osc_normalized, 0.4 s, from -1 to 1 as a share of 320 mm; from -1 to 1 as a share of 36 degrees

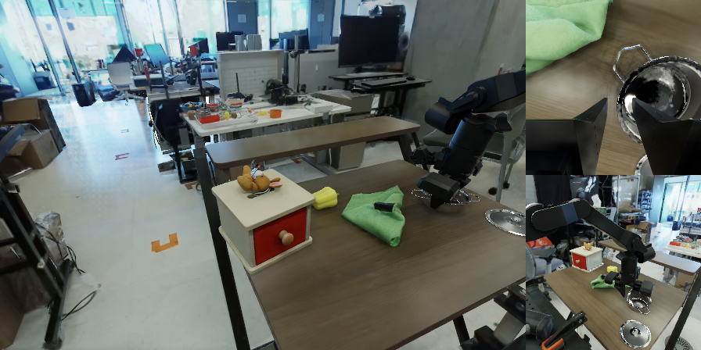R 519 -91 28, 12 4 -99, 31 -95 0, 28. Camera 199 450 365, 84 -30 -46, -36 -93 -4

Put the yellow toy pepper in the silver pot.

[0.021, 0.032, 0.173, -0.036, -0.127, 0.196, 0.02]
